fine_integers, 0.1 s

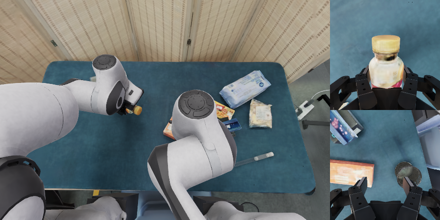R 271 -64 229, 0 0 -100, -94 34 0, 64. L 453 179 118, 1 -1 -100, -90 44 -1, 53. Camera 124 -16 867, 39 3 -92, 4 -100 -2
27055,-6352,22927,18095,-25673,-26,6368,45335,17876,11785,-16553,26686,-170,5297

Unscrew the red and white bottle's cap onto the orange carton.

27062,-6335,22955,18085,-25670,-46,6367,44350,17749,12258,-16453,27050,-261,1317
